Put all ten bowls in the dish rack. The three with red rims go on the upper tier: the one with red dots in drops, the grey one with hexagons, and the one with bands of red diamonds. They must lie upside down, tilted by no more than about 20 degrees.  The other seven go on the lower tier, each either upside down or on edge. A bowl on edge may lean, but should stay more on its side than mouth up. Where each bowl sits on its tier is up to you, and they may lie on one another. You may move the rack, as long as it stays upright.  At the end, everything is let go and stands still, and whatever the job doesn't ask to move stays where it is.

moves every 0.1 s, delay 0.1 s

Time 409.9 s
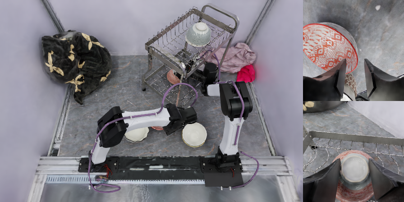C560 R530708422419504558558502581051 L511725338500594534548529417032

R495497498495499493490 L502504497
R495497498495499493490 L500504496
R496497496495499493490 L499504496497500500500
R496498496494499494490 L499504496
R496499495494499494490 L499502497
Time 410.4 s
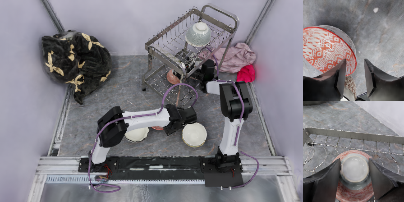C560 R529709424420513558559501581051 L511726338502594533547528417032

R496499495494499494490 L499502498
R496500495494499494490
R496500494494499494490
R497499493494499496490
R498499492495499498490
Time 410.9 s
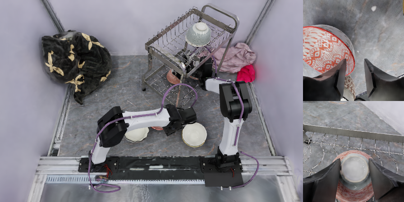C560 R528710425421520558559499581051 L511727337502595531547527416032

R499499491495499499490
R499499490495499499490
R499499490495499499490
R499499491496498499490
R498500493497498500490
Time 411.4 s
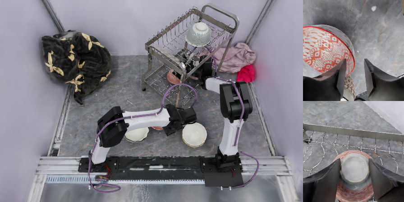C560 R528710424422523558559500581051 L511727337502595531547527416032

R498500495
R498500496
R497500497
R497500497
R498500497
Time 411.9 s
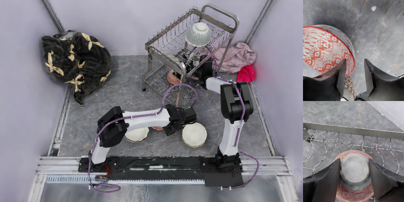C560 R528709424421524557559501581051 L511727337502595531547527416032

R498500498
R498500498
hold
hold
hold
hold
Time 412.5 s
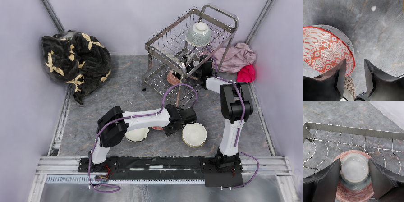C560 R528709423421524556558501582051 L511727337502595531547527416032

hold
hold
R500501501500501500528 L500499501500500500468
R501501501500501500528 L500499501500500500468
R501501501500501500526 L500499501500500500479
R502501501
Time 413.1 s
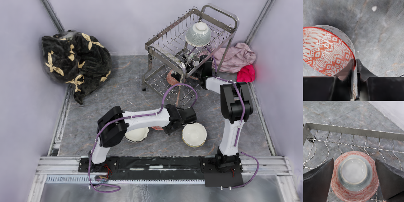C560 R527709423420523556557501582076 L511727337502595532547527416004

R502502500
R502502500
R502502500
R502502500
R502502500
R502502500
R502502500
R501501501
hold
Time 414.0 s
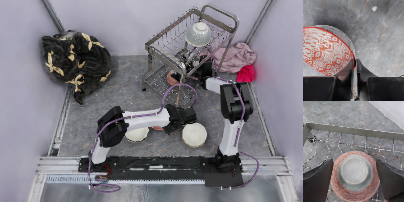C560 R527709423420524556557501582077 L511727338502595532547527416004

R501500501
hold
hold
R501499500501500501500 L501492499
R501497500502500503500 L501484499
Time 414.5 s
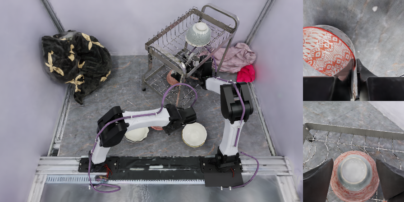C560 R527709423421524556558501581077 L511727338502595531548527416004

R502495499503500504500 L500478505502502501497
R504493499504500506500 L499475509504504501497
R505490498505499506500 L497479515507507502497
R507488498506499507500 L496482519510508502497
R508487496506498507500 L495485520511509502497
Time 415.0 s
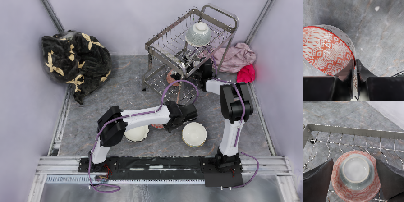C560 R527710422420520557559503581077 L511723339501595531545527415003

R510487496507498506500 L496485520513508502497
R511487495507498506500 L496485520513508500497
R512487494507498506500 L496485519513507500497
R513487492507498506500 L496484519513507499497
R515487491507498506500 L498479519514506497497
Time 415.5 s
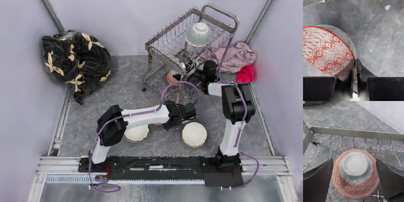C560 R531707420420512558559502581077 L509724343499593536536533413003

R520488482505498507500 L499477519515506496497
R523489474504499509500 L499475519515506495497
R523490464499500510500 L500475518515506495497
R520488460496501511500 L500476517514505495497
R515487459493501511500 L500476516514504495497
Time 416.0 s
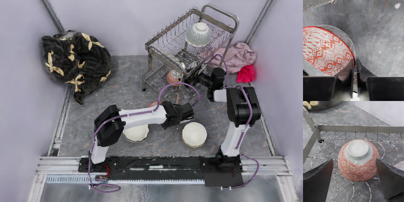C560 R540706409421504561561509579077 L508723347502591542529540413003

R512483459491502512500 L500477516514504495497
R509482459489502513500 L500476516514504495497
R509484462488502512500 L500476516514503494497
R508484462486502513500 L499474516514503493497
R508486463484503513500 L498473516515503493497
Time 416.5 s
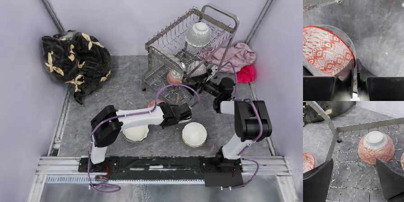C560 R543698394422499563561524575077 L507723349504589546526543414003

R506491465483503513500 L498473515514503493497
R504493464480503514500 L496468516515503491497
R504496464478503515500 L493464517516503490497
R504500468479503514500 L492463517516503489497
R501500468478504515500 L488454518517501486497
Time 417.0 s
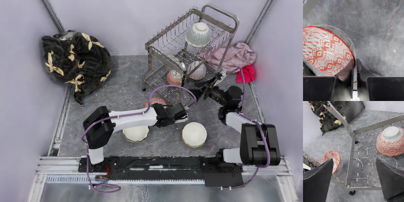C560 R544687377425495565557544569077 L502720351510585551523548415003

R498501468477504516500 L486448518518500482497
R498505474478504514500 L488452517516499483497
R493503475477504516500 L490448514516499479497
R486504475476504517500 L495448512516498476497
R485509480477503515500 L498457508514498479497
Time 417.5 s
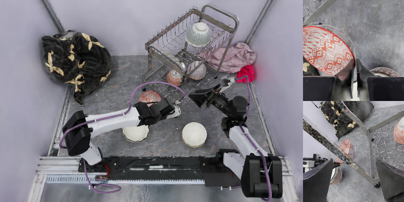C560 R542681364427492568550563560077 L495708354522577559532552421003

R484507479476503516500 L503456503514498476497
R483506481475504517500 L510455501514498473497
R486510486477504514500 L510462500512498476497
R485509483476504515500 L515459493512497472497
R487507484475505516500 L522457488513497469497
